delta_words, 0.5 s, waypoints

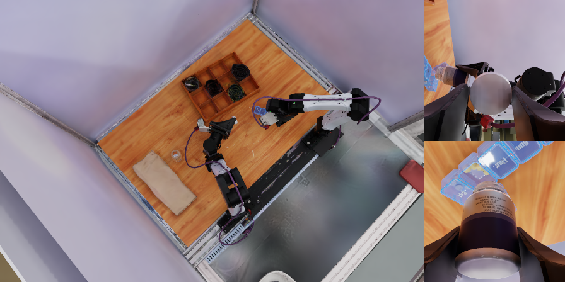R 371 1378 503, -7 98 19, -54 -20 82, 49. L 106 1285 422, 41 1 91, -1 -100 1, 38. Camera 1467, 1 97 24, 100 -1 0

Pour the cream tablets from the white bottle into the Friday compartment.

R right 7 up 25 near 9 tipaway 13 ccw 1 tipleft 11 close 13 L right 1 tipaway 0 close 12
